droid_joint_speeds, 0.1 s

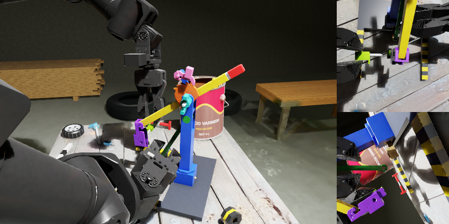R joints 97 -138 -49 -84 72 26 -32, 520 -43 111, 36 91 -22, -78 42 46, 23. L joints 74 148 60 -92 34 22 -54, 490 80 123, -4 -24 -97, -90 44 -7, 17. Camera 424 -588 467, 16 90 -41, 99 -17 0

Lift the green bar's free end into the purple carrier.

[0.00, -0.02, 0.00, 0.01, 0.00, 0.00, 0.02, 0.75, 0.00, 0.00, 0.00, 0.00, 0.00, 0.00, 0.00, 1.00]
